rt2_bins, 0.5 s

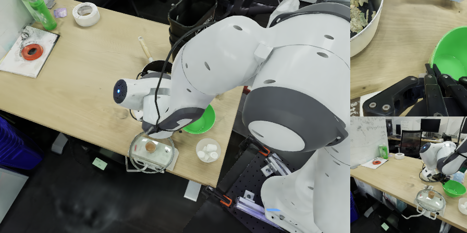R 490 -21 63, -18 -56 -81, -92 -19 34, 4. Camera 212 314 865, 30 -33 -90, -75 -67 -1

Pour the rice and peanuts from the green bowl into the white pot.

0 129 128 128 128 128 128 254
